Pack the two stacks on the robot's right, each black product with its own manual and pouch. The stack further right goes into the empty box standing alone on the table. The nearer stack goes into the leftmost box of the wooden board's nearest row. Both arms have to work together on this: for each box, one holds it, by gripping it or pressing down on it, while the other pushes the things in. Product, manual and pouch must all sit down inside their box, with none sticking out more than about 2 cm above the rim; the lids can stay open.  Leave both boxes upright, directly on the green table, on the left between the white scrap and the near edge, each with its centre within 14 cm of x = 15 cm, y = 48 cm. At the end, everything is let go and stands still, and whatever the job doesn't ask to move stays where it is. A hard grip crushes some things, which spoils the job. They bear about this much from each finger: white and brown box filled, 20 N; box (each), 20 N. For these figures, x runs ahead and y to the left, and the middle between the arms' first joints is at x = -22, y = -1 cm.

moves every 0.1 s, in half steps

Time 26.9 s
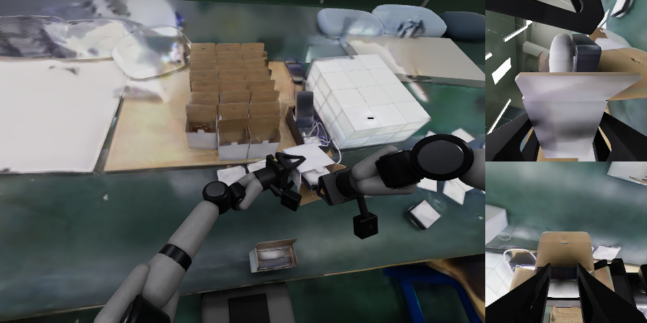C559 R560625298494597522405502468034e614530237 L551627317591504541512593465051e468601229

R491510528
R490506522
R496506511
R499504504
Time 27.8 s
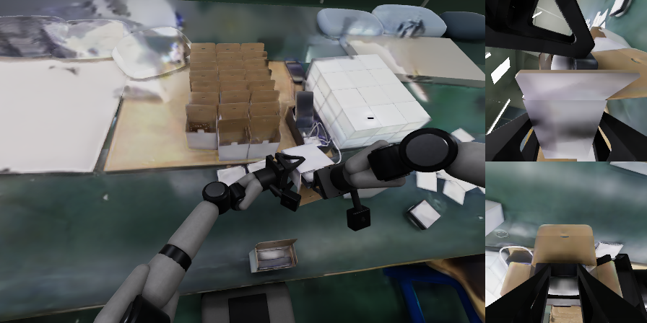C559 R558626301493597522405501468034e613531239 L551628317591505541511593465051e468602229

R513470455506502501500
R526456437508502501500
R547458441508506501491 L487498498497496496500
R559466453506508501491 L475498498494492491500
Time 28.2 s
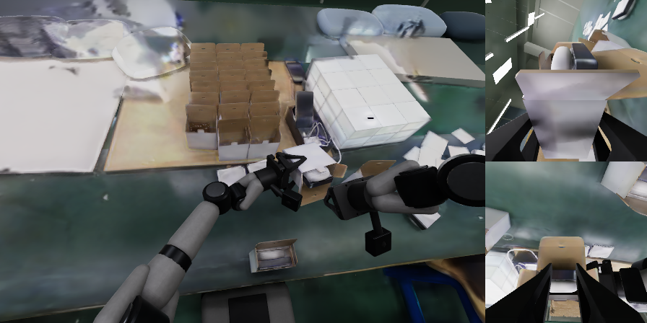C559 R563619289492596526405501468028e619526228 L551625316591501541514593465051e466602228

R573486475504510501495 L440500496485478482500
R576500495502508502500 L412510495476468476500
R575510501500508500500 L388512487471462471500e439520419
R576514503498510498500 L380512486468458467500e442518411
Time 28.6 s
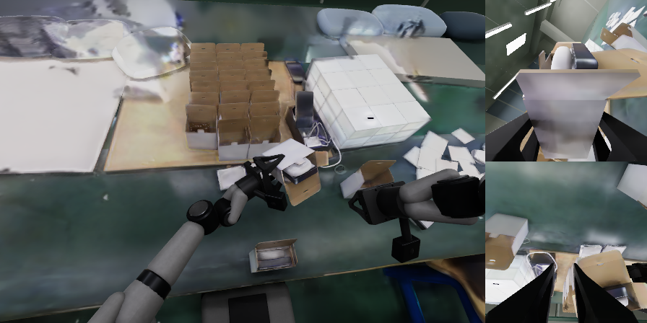C559 R577619288493596529404501473025e625525219 L535623315579491561542580457051e457604217

R576518505498510498500 L373512483465456463500
R576522505498508500500 L373514483465458463500
R573526510498508500500 L367510482468458465500
R571528514498510500500 L360508479468458467500e456488420
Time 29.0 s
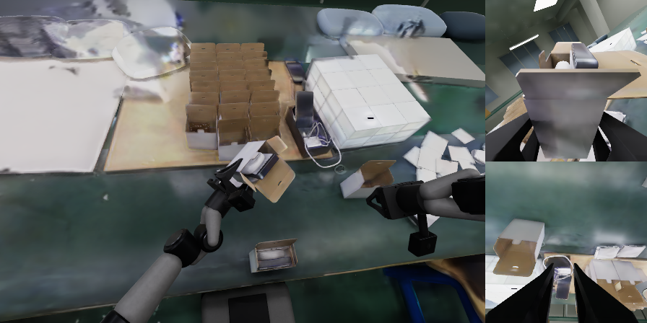C559 R592623292495595529402501478025e627527218 L509622313553488584575552459051e447602202

R559530522498510500500 L359518473471464471500e460486420
R550530530500510502500 L366532462473470472500
R537530540502508502500 L369542458476474478500
R525530549504506501500 L365530460481478485500
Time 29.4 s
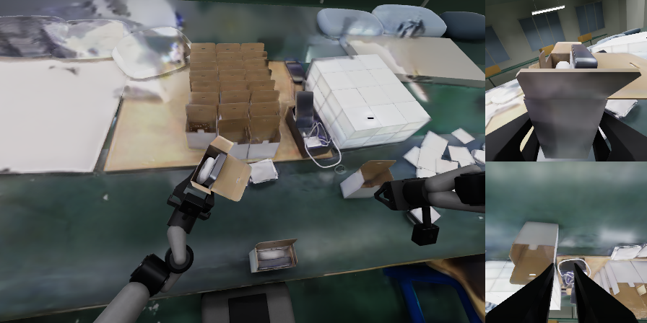C559 R601628297496596529401501484025e627530221 L485627307533495594591529469051e440597190

R515532550504504501500 L368526462488484490500e471454458
R509534551502506502500 L371532457490488491500e477462461
R507532552502506502500 L380550450486492492500
R505532554505504503500 L375556448485492494500
